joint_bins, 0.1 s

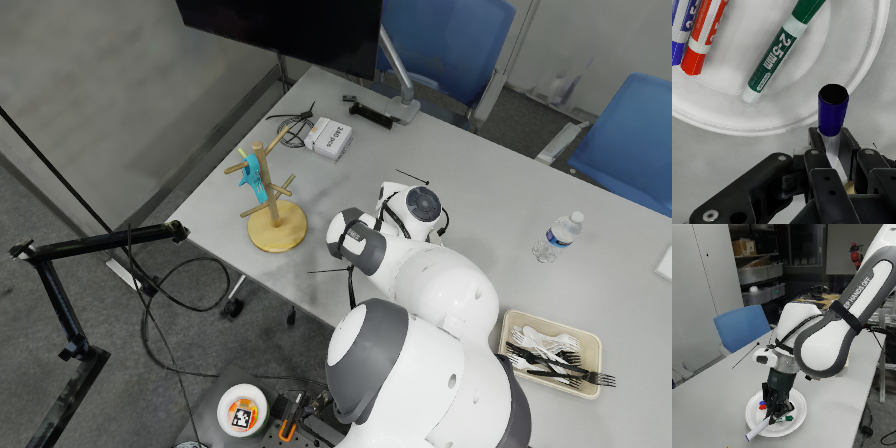R joints -29 37 39 -120 -8 161 -60, 611 163 91, 14 34 -93, -94 35 -1, 18. Camera 120 -36 1068, 43 26 -87, 51 -86 0

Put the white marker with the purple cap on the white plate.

130 129 123 128 132 136 136 0
